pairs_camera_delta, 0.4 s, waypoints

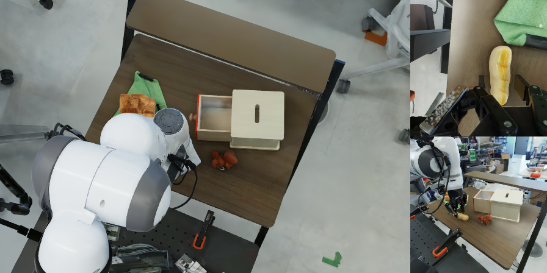R -83 70 1425, -1 31 95, 20 -93 30, 50. Camera 1412, 0 -31 -95

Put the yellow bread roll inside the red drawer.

position x=+3 y=-1 z=+19 rotation rx=+0.0 ry=-0.1 rz=-0.7 grip=-24
